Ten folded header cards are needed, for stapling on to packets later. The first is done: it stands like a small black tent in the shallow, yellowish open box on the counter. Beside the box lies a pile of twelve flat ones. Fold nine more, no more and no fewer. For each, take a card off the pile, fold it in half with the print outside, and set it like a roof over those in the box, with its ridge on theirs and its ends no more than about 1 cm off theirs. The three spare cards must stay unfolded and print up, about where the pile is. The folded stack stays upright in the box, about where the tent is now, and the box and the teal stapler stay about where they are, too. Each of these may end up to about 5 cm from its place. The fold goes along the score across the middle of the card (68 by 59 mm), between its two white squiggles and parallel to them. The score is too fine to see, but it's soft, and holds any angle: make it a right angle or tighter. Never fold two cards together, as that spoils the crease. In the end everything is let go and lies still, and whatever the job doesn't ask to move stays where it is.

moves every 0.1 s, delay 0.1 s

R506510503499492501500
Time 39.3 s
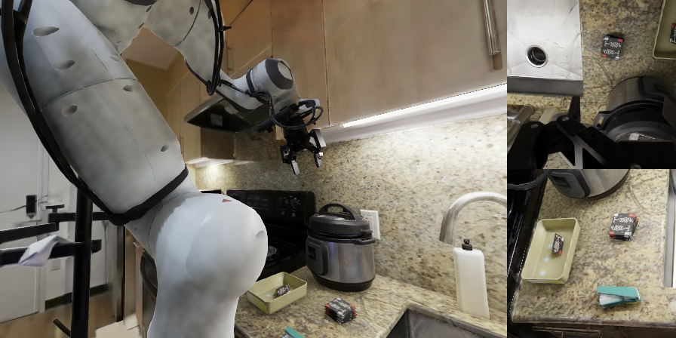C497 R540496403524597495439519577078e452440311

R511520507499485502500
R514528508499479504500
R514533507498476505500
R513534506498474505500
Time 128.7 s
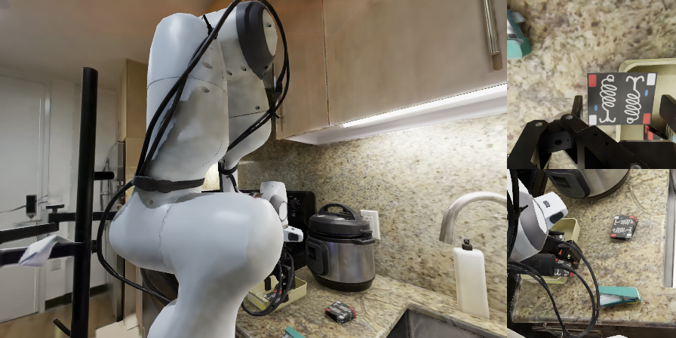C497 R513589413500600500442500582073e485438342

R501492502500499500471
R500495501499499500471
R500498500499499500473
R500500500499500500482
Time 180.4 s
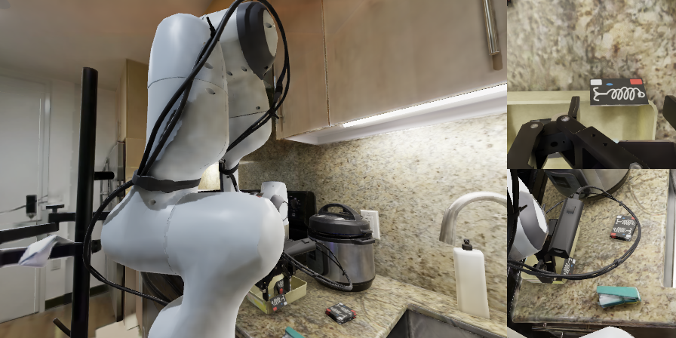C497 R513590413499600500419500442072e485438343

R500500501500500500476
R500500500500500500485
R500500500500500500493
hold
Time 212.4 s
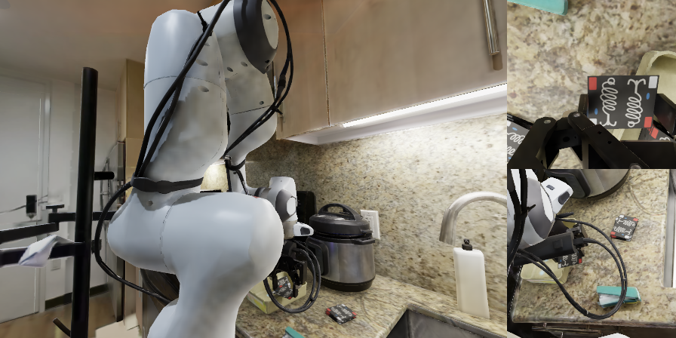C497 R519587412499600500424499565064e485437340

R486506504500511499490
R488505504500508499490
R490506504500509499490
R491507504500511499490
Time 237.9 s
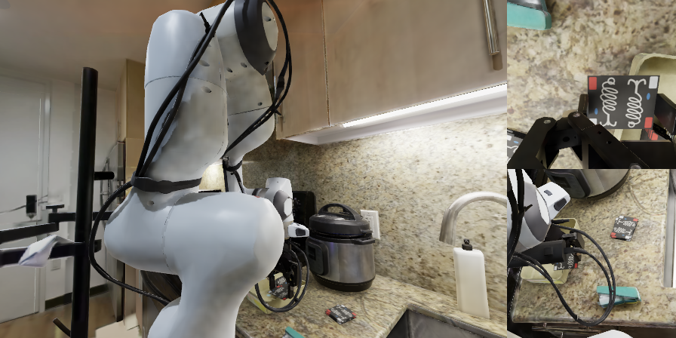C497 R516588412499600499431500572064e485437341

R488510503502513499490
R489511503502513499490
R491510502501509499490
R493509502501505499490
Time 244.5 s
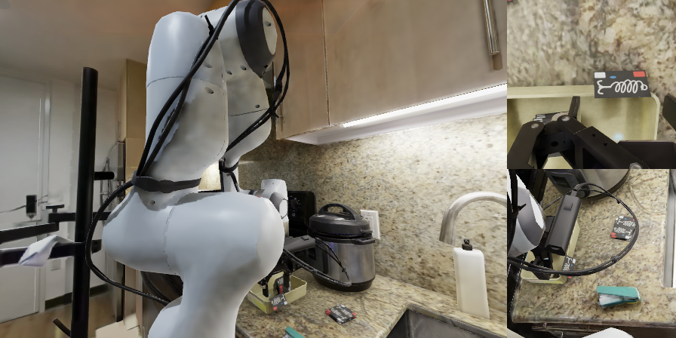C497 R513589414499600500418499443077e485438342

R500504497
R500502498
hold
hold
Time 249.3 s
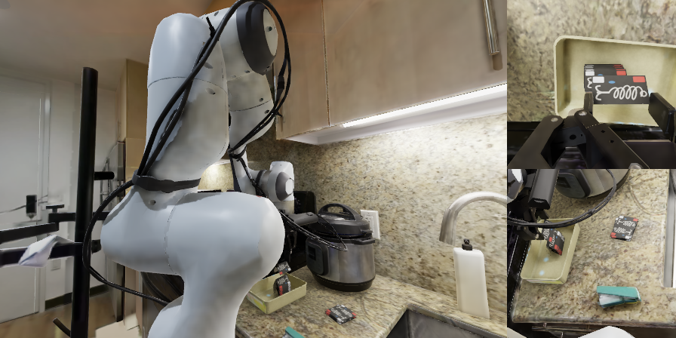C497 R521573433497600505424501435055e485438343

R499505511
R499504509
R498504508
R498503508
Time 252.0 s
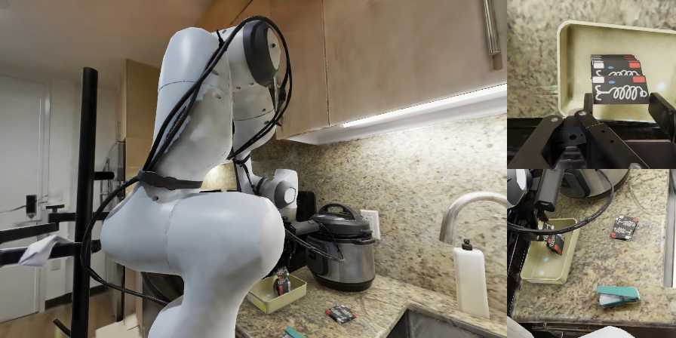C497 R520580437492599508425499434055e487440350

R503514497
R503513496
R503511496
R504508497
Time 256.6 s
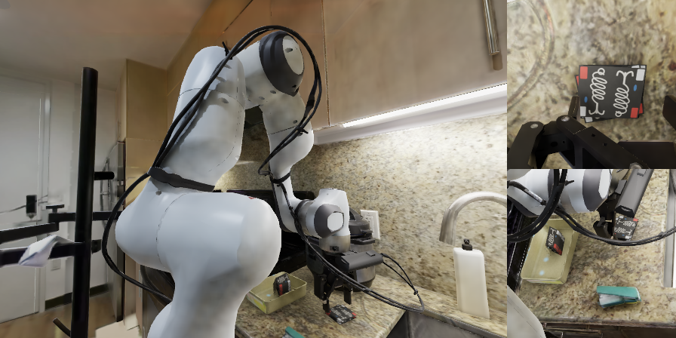C497 R558597407500600501409500459078e501446356

R509509499498506499500
R508507500499505499500
R507504501499504499500
R506503502499503499500
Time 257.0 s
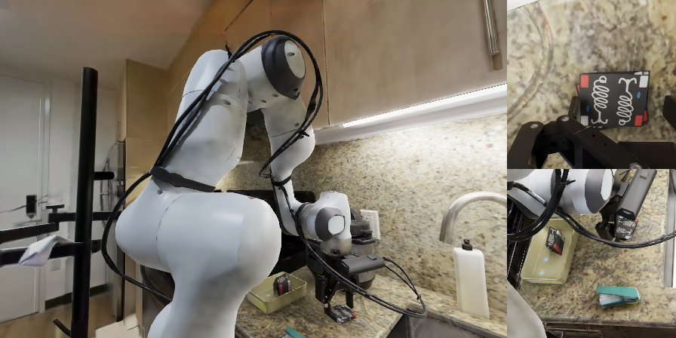C497 R558599407500600500408500461078e502447358

R506501502499503499500
R506501502499503499500
R505501502
R503502501
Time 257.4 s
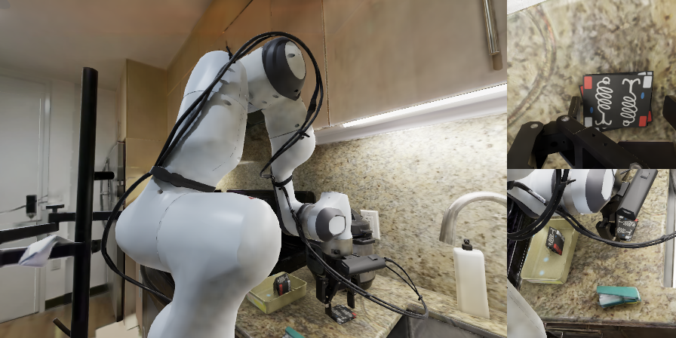C497 R560600407500600500407500463078e502447358

hold
hold
hold
hold
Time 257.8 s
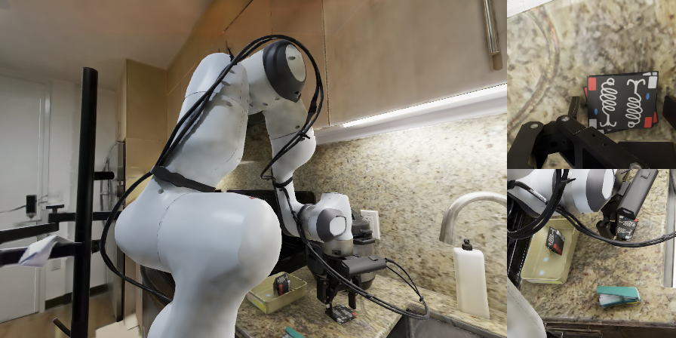C497 R560600408501600500407500464078e502448359

R499498499
R500498499
R500498499
R499499499
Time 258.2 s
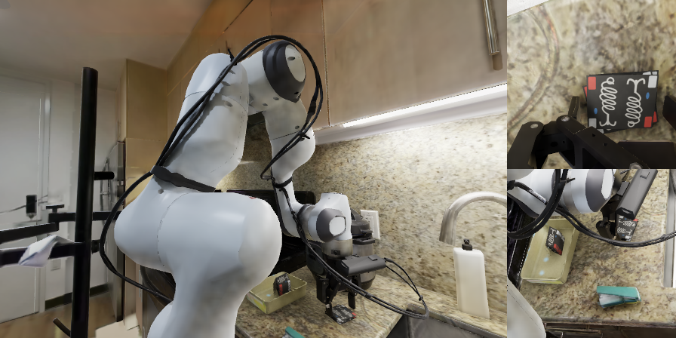C497 R560600408501600499407501464078e502448359

R499499499
R499499499
R499499499500500500482
R499499499500500500482
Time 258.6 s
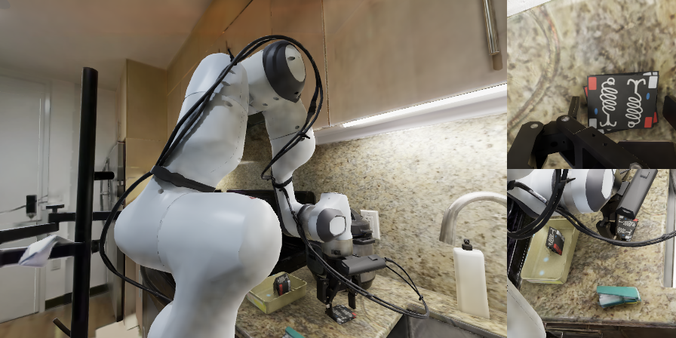C497 R560600408501600499407501464076e502448359

R499499499500500500484
R499499499500500501493
R498499499
R498499499
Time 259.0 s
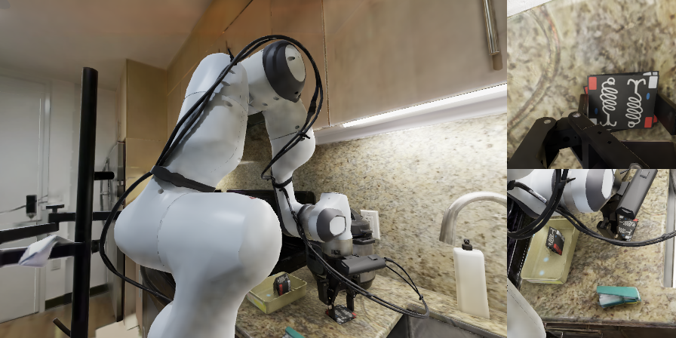C497 R560600407501600499407500464064e502447358

R498488499
R498477500
R494469501501507500490
R490464502501515500490
R478470502501521500490
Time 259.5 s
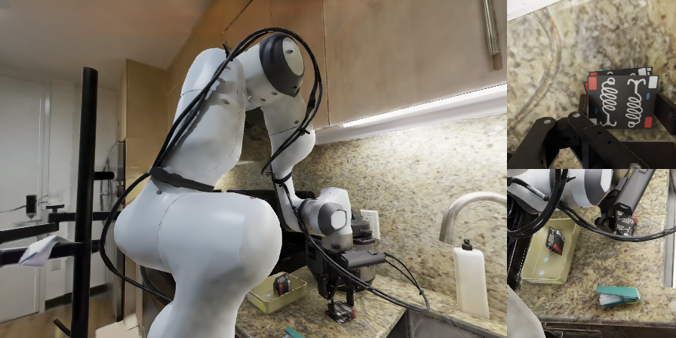C497 R560594408501600499405500469064e500445355

R468477502501523500490
R461486501501524500490
R459492501501525500490
R459495500501525500490
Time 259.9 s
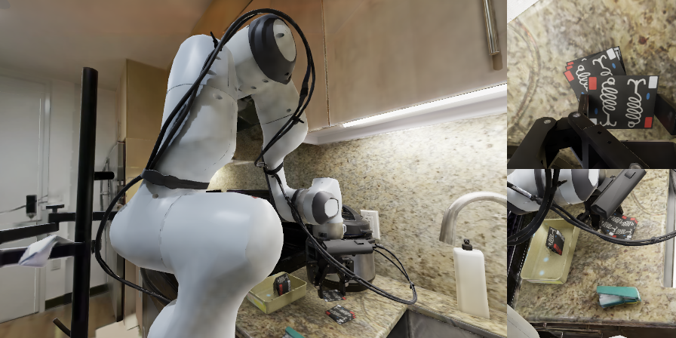C497 R550588410500600499400500497064e494441349

R461496501501526499490
R462496502501526499490
R462496503502525499490
R462496504502525499490
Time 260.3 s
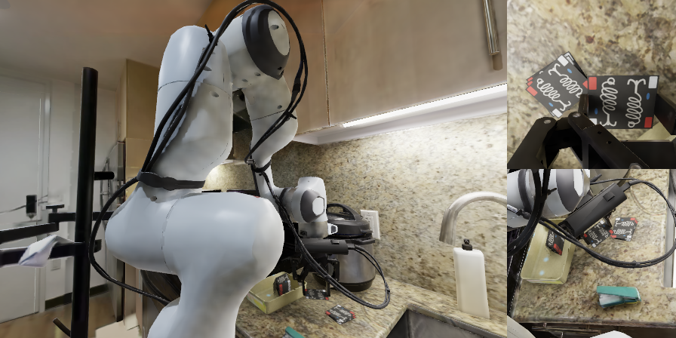C497 R540587410499600498402500520064e491439346

R462496504502525499490
R462496505502525498490
R461496505503525498490
R461498505503525498490
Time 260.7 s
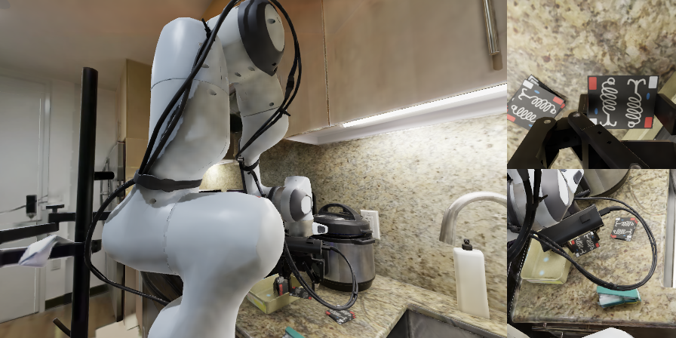C497 R529587411500600497411501545064e488438343

R463499505503524499490
R472500503502518499490
R477502503502515499490
R481504503502513499490
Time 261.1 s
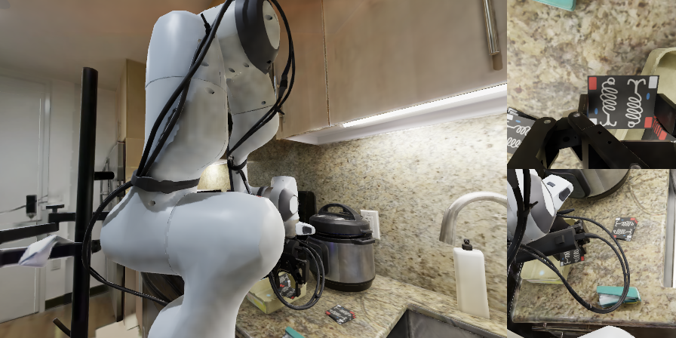C497 R520586412500600498422501563064e486437341

R483506503502512499490
R484506503502510499490
R486506503502508499490
R488507503502509499490
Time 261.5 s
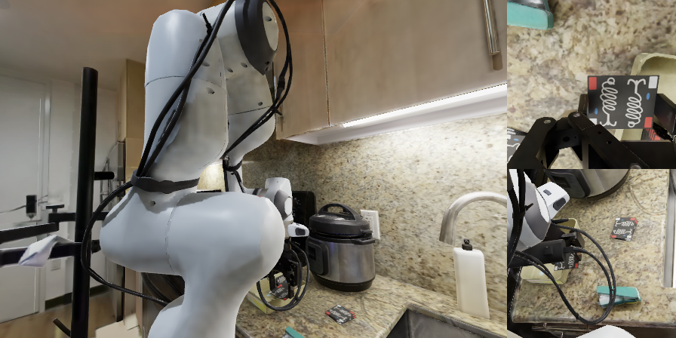C497 R516588412500600498431501572064e485437341

R489508503502511499490
R490509503502512499490
R490509503502512499490
R492508503501508499490
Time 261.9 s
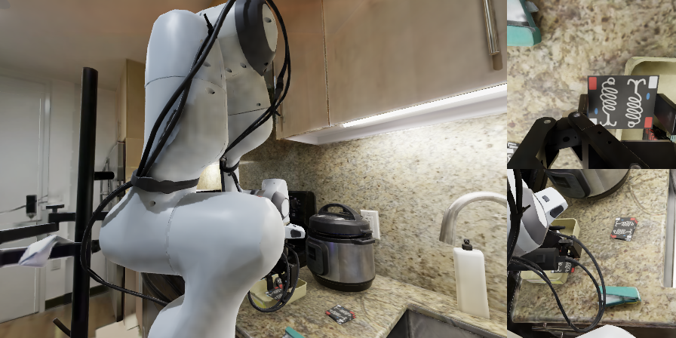C497 R514588412500600499439501579064e485437341

R494507503501504500490
R496506503
R497506503
R497506503
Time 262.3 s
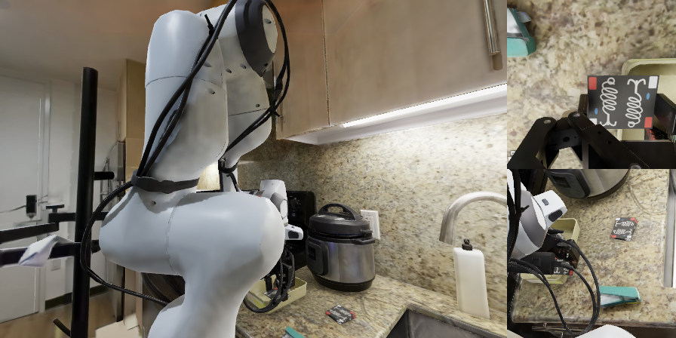C497 R513589412500600499441501581064e485437341

R497506503
R497506502
R497504501
R498502501
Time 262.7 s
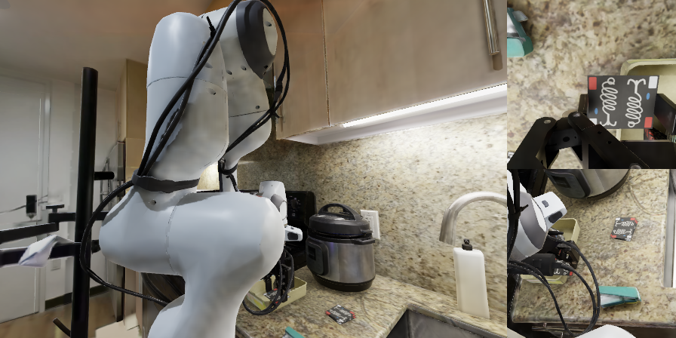C497 R513590413500600499441501581064e485438343

hold
hold
hold
hold
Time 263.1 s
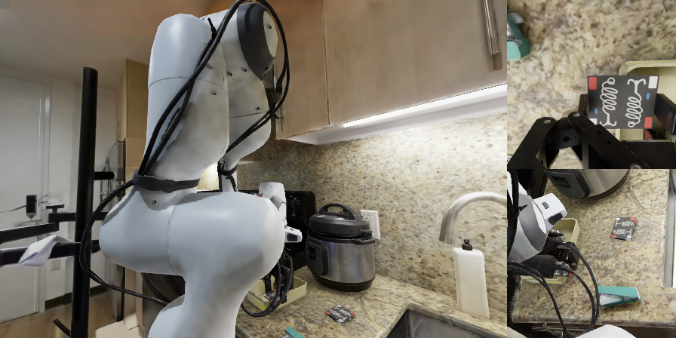C497 R512590413500600500442500581064e485438343

R500499500500500500514
R500499500500500500510
R501499500500500500510
hold
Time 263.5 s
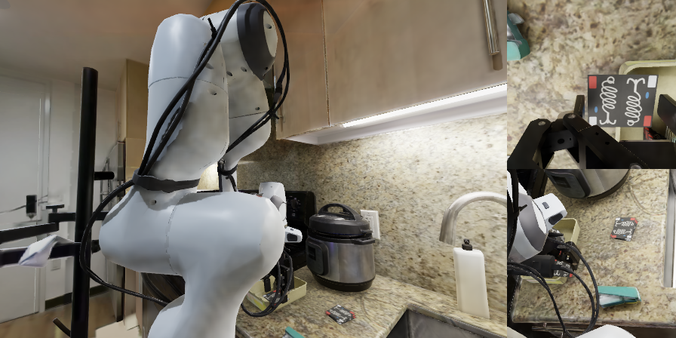C497 R512590413500600500442500582074e485438343

R501494502
R501489504
R501488504
R501489502
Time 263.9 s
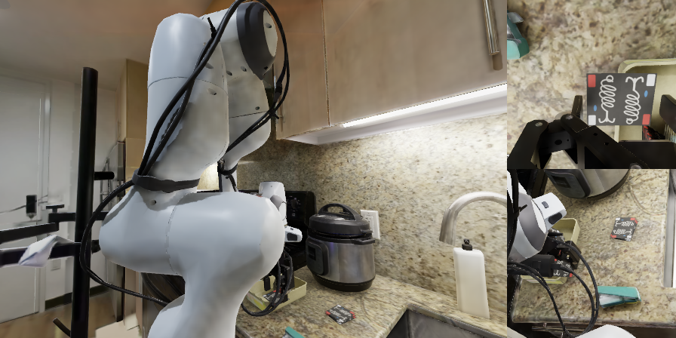C497 R512589414500600501442500581073e485438343

R501493500499500500474
R501496499499500500474
R500500498499500500477
R500502498498500500485
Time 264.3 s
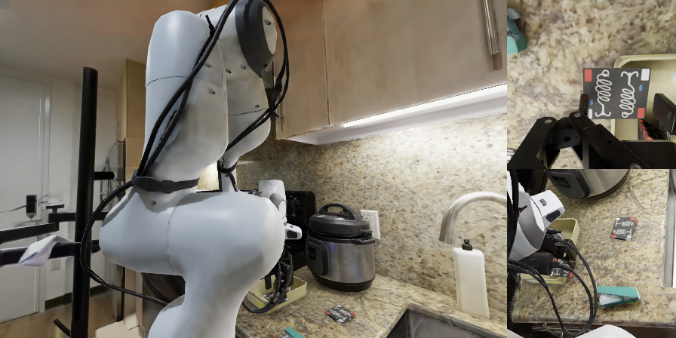C497 R513588414500600501442499581054e485437342

R502508500498500500494
R504513502
R505519502
R506523504
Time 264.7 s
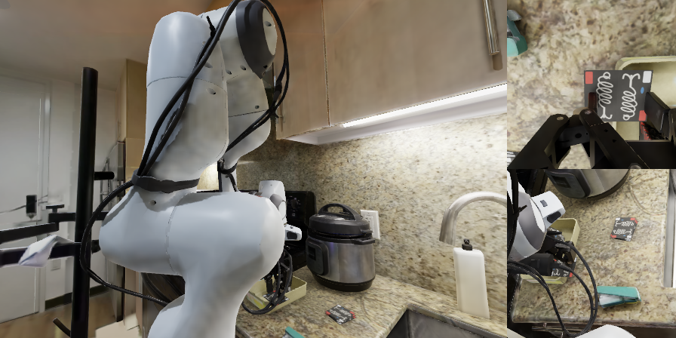C497 R512590414500600501442500582048e485438343

R504524502
R502523500
R501517499499499500491
R500512499500499500491
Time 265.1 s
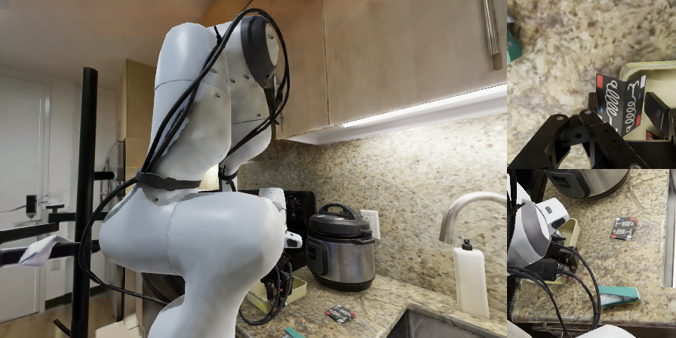C497 R512596413500600500443500582046e486440348

R502507500500499500493
R502504500
R503502500
R503502500
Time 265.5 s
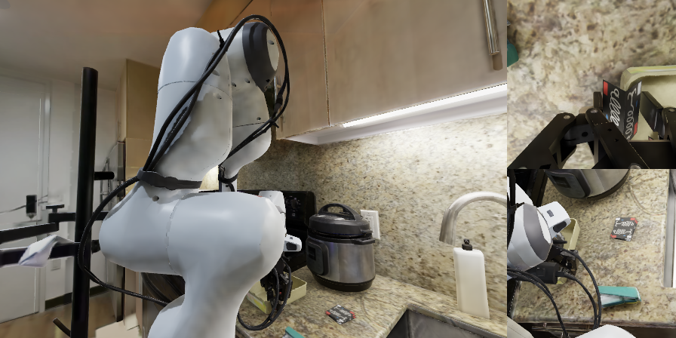C497 R512597413500600500443500582039e487440350

R503502500500499500520
R503501500500499500520
R503502500500499500518
R503502500500499500510
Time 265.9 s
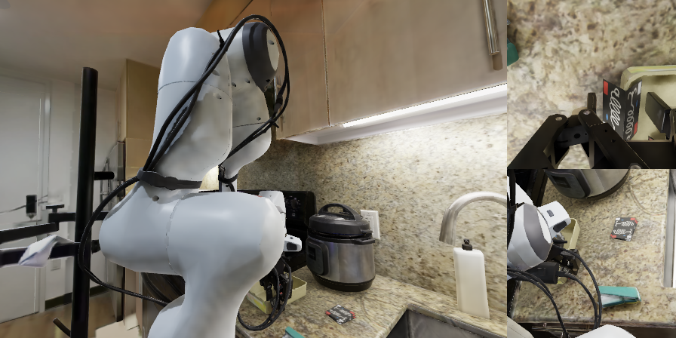C497 R512597413500600500443500582057e487440350

R501495500
R500487500
R499471501500500500519
R499455500500500500519
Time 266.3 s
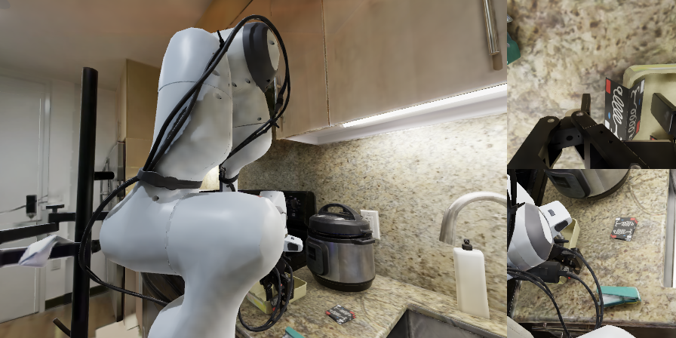C497 R513596414500600501442500582061e486440348

R499459499499477500517
R500468497499455500508
R500481494499437499500
R501491492498429499500
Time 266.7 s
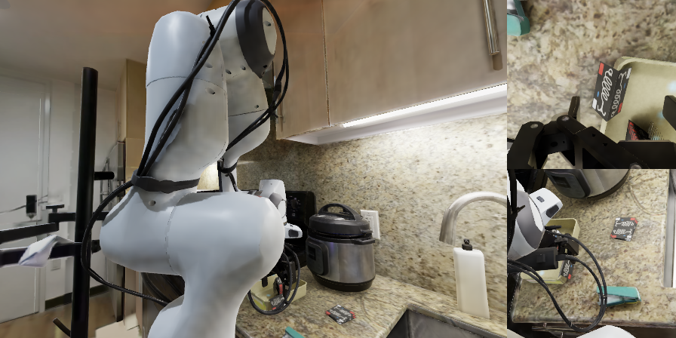C497 R512587415500600502419498559078e485437341

R501495492498425499500
R501496492498424499500
R500495493498423499500
R499495495499422499500
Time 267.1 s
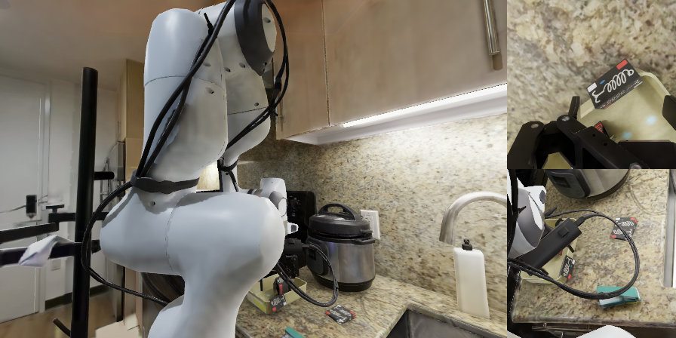C497 R513587414500600501401500487078e485437340

R499498496499444499500
R500501496499467499500
R500504496498484499500
R500507496498492500500
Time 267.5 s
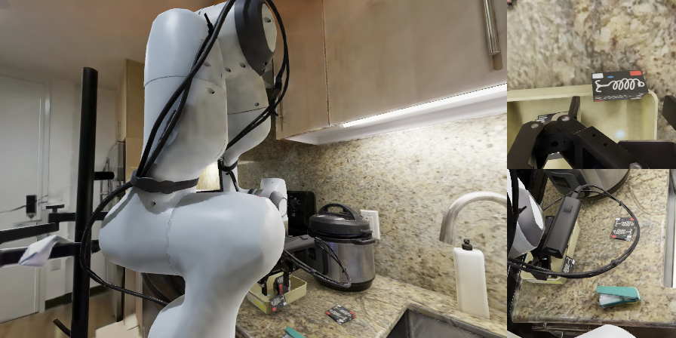C497 R513587414499600501416500445078e485437341

R501509497498496499500
R501507498
R502504500
R502502501
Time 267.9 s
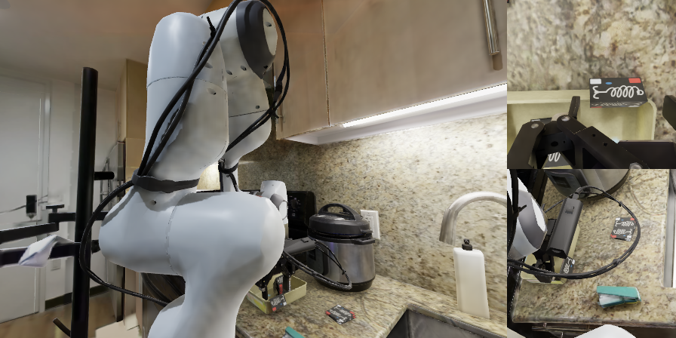C497 R513590413499600500418499443078e485438342

R502500502
R502499502
R501499502
R501499502
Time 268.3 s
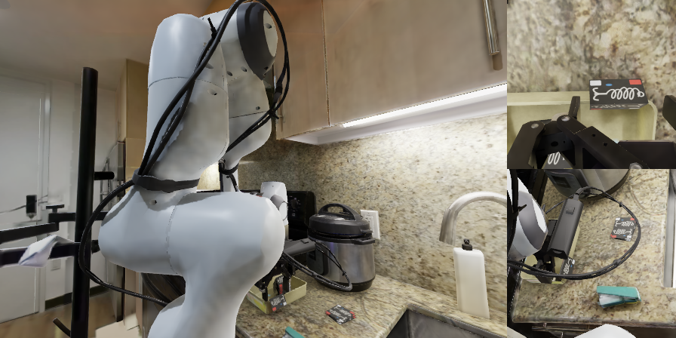C497 R513590413499600500418499443078e485438343

R501499502
R501499501
hold
hold
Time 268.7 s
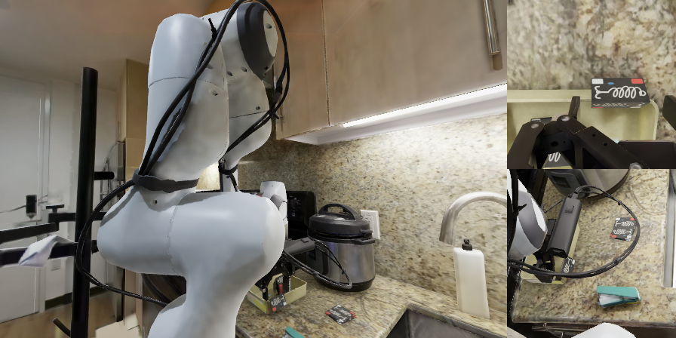C497 R513590413500600500419500441078e485438343

hold
hold
R500500500
R500501499
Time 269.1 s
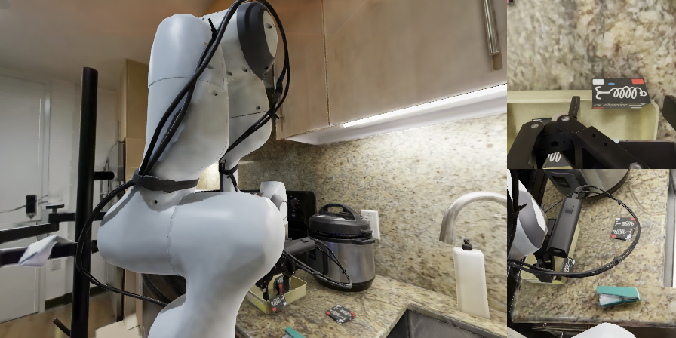C497 R513590413500600500418500442078e485438343

hold
hold
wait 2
R500501499500500501474
R500501499500500501474
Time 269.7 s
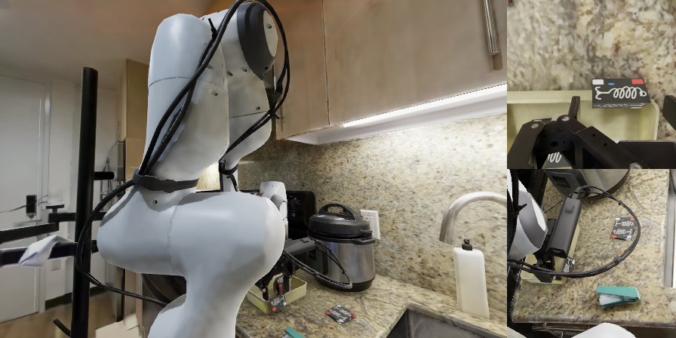C497 R513590413500600500418500442076e485438343

R500501499500500501476
R500500500501500501485
R500500500501500501494
hold
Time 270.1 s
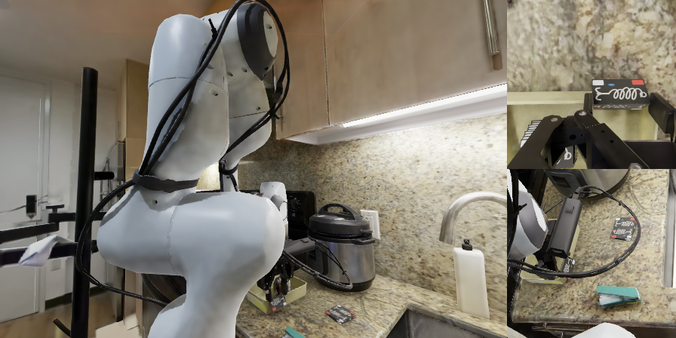C497 R513590413500600500418500443055e485438343

R502490501
R504481503
R506472504
R506464503
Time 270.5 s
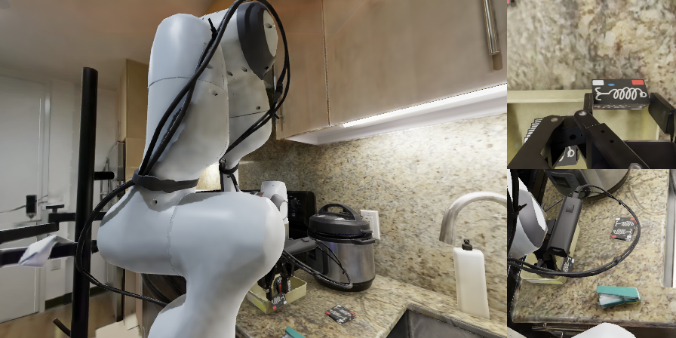C497 R514588415500600501418500443055e485437341

R505462500499498499500
R504462497497497498500
R504461501496496498500
R504460507496496497500
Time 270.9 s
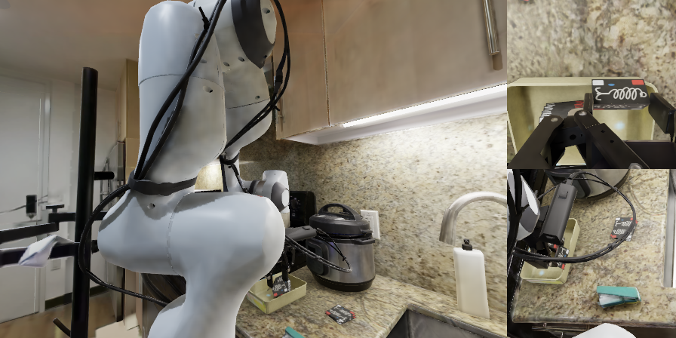C497 R515579416499600500419499441055e484436335

R507471521496496497500
R508482529496497496500
R508492525496498496500
R508500524495498497500
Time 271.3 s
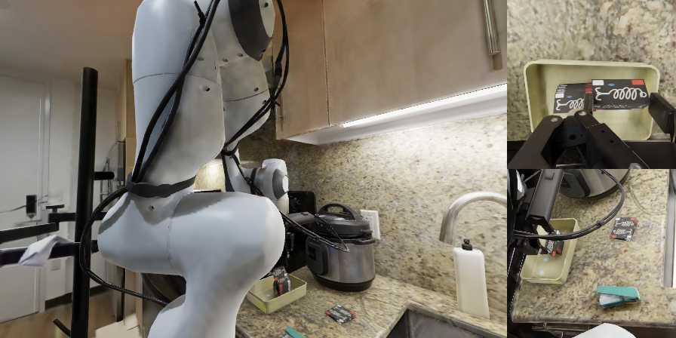C497 R516571423501600500421501438055e483436334

R508503523495498497500
R508503522495498497500
R507502521495498497500
R505501515495498497500
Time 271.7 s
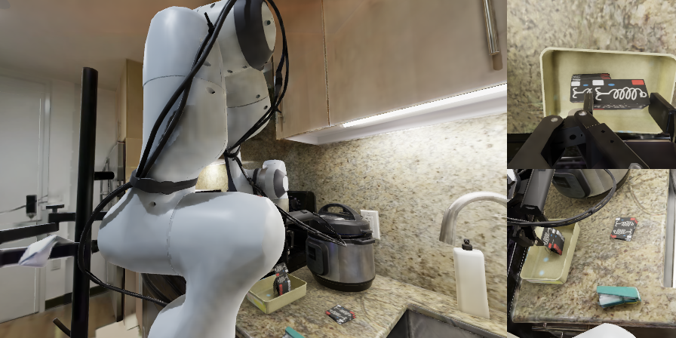C497 R518572430502600498422500437055e484437341

R504500512496498497500
R504500510496499497500
R504499509496499498500
R504499509496499498500
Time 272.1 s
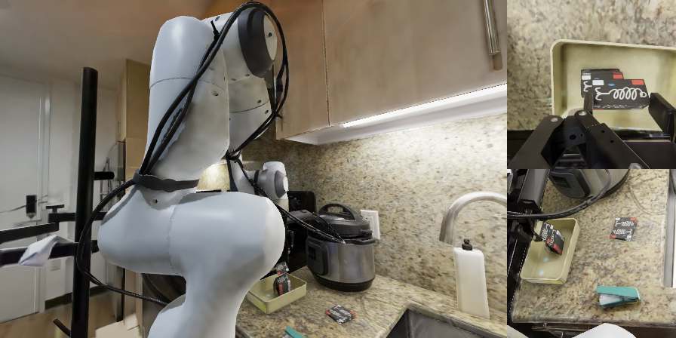C497 R519573433503600497423500436055e485438345

R503499510496498497500
R503499510496498497500
R502498507496498498500
R501498504497499498500
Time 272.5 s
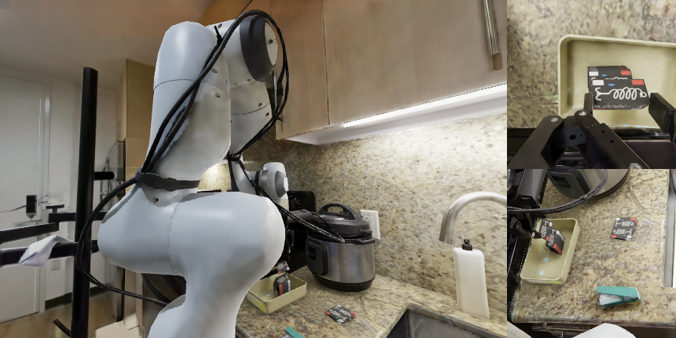C497 R520574436504600496424500435055e486439348

R501497501497499498500
R500497500497499498500
R500497499497499498500
R500497499498499498500
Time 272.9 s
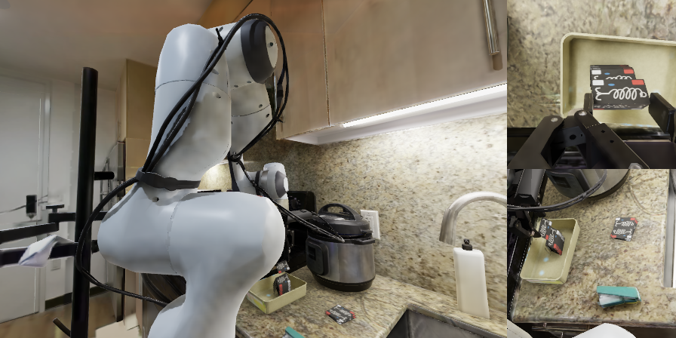C497 R520574436504600495424500435055e486440349

R500497500
hold
hold
hold
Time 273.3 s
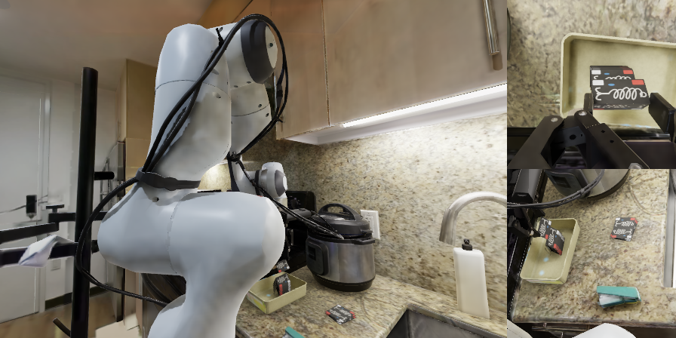C497 R520573436505600494425500434055e485440349

hold
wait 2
R502508502
R503514504
R504515505500500499500
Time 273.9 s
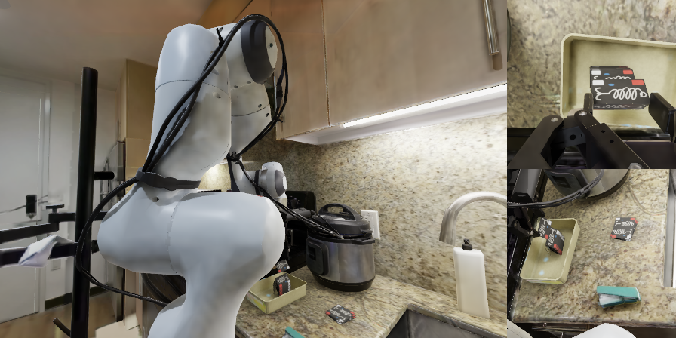C497 R520574436505600493424499435055e486440349

R504517506
R503517506
R502516505
R502515504
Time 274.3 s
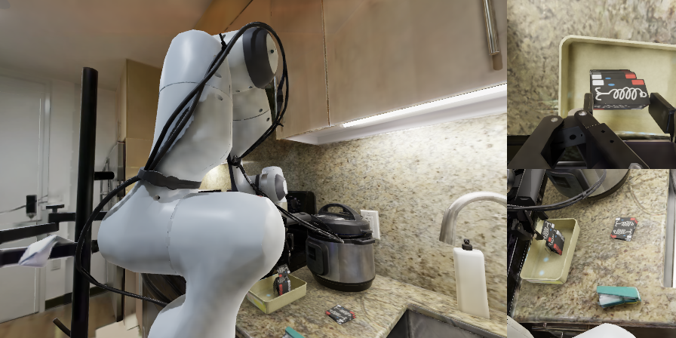C497 R521578436506599492424499435055e486441352

R501513503
R501512502
R501511501
R500510499
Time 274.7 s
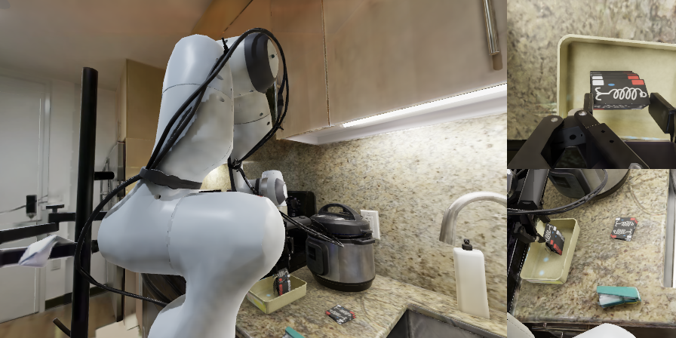C497 R520581436506599492424499435055e487442354

R500508499
R500506499
R500504499
R500503499
